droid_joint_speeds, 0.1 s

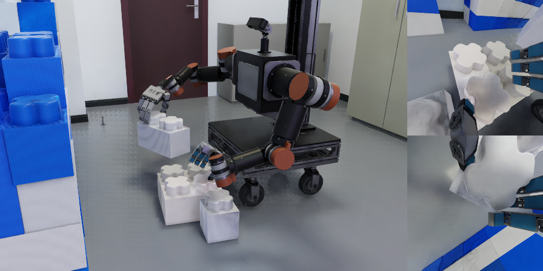R joints 165 -36 -9 91 18 11 -139, 515 -382 404, 8 -28 -96, -95 -31 1, 66, tips -100 -40 148, -130 -156 145, -99 -168 142, -36 -123 114. L joints -110 -85 -78 56 -85 -92 -43, 379 143 244, 50 -2 -87, 18 -98 12, 116, tips -103 43 145, -141 181 139, -111 195 139, -79 207 138. Camera 943 1677 1041, -32 -88 -34, -94 34 0

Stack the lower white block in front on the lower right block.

[-0.36, 0.08, 0.07, -0.26, 0.14, 0.39, -0.38, 0.60, 0.000, 0.000, 0.000, 0.000, 0.000, 0.000, 0.000, 0.000, 0.000, 0.000, 0.000, 0.000, 0.00, 0.00, 0.00, 0.00, 0.00, 0.00, 0.00, 0.20, 0.000, 0.000, 0.000, 0.000, 0.000, 0.000, 0.000, 0.000, 0.000, 0.000, 0.000, 0.000]
